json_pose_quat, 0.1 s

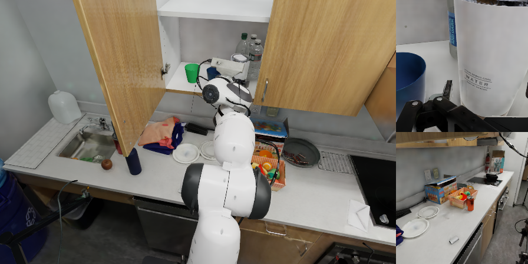R 848 18 577, 93 -20 -31, -21 -98 0, 88. Camera -143 -23 1122, 72 16 -67, 22 -98 0
{"arm": {"position": [0.848, 0.018, 0.577], "rotation": [0.061, 0.805, -0.085, 0.584], "gripper": 0.088}}

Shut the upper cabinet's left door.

{"arm": {"position": [0.784, 0.027, 0.576], "rotation": [0.057, 0.808, -0.079, 0.581], "gripper": 0.089}}
